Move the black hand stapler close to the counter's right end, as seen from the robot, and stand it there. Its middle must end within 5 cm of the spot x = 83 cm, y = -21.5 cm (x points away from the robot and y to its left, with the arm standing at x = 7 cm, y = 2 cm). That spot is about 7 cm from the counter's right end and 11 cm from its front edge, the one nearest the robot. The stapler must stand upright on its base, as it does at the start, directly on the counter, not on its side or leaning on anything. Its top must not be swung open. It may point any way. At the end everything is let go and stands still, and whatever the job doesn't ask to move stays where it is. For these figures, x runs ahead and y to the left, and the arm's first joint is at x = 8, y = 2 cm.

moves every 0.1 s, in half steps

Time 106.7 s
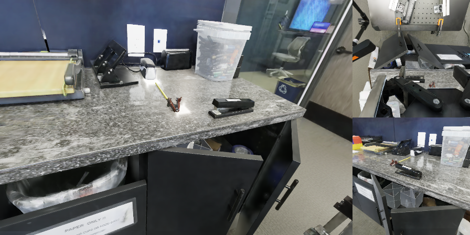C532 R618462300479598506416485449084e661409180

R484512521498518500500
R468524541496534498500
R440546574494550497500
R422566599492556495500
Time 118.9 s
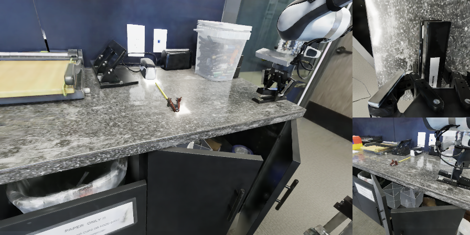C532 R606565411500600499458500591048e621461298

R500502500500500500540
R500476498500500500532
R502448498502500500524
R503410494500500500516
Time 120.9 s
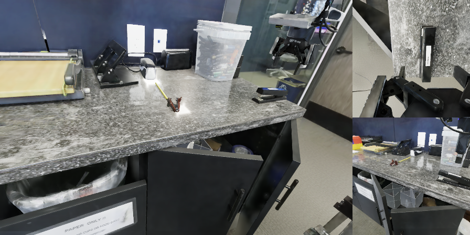C532 R606538407500600500458500591084e621441291

R502512498
R502506504
R499500510
R499498510
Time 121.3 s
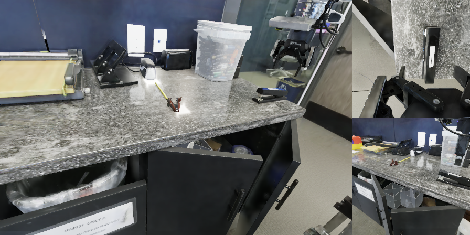C532 R607540406500600499458501591084e621441291

R499498510
R497498510
R497498510
R497500510
R499500508
R499502506
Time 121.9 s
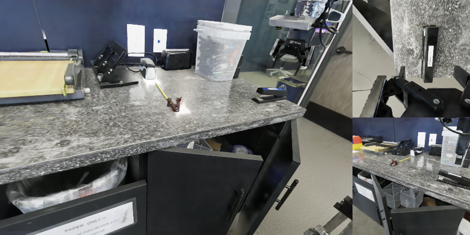C532 R607539407500600499458501591084e621441291

R499504506
R500506504
R500506504
R500506504
R500504504
R500504504
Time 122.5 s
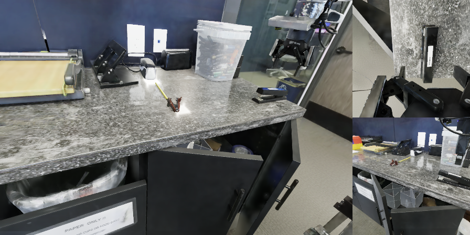C532 R607539407500600500458501591084e621441292

hold
hold
hold
hold
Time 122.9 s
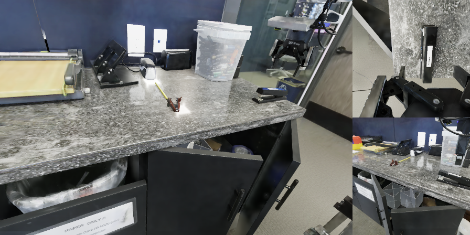C532 R606540407500600500458500591084e621442292

hold
hold
hold
hold
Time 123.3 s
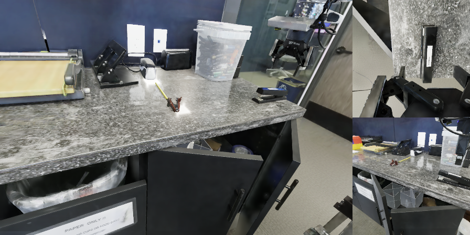C532 R606540408500600500458500591084e621442292

hold
hold
hold
hold
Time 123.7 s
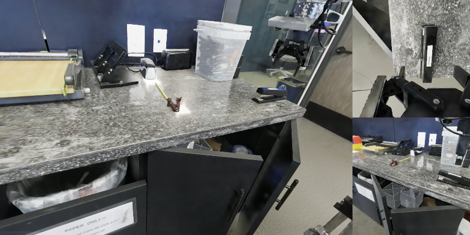C532 R607540408500600500458500591084e621442292

hold
hold
hold
hold
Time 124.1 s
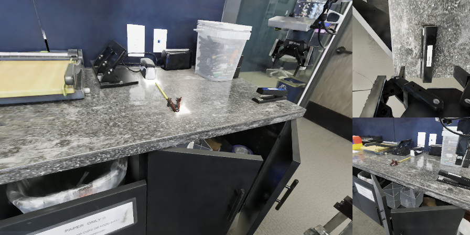C532 R607540408500600500458500591084e621442292

done
